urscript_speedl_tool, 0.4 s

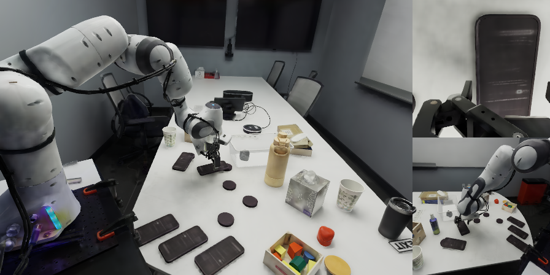R 52 618 979, 4 98 18, -32 -15 94, 88. Camera 653, 1 43 90, 100 -3 0

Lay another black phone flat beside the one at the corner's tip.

speedl(in_tool([0.003, -0.002, 0.023, 0.00, 0.00, 0.00]), a=5)
rq_move(0)
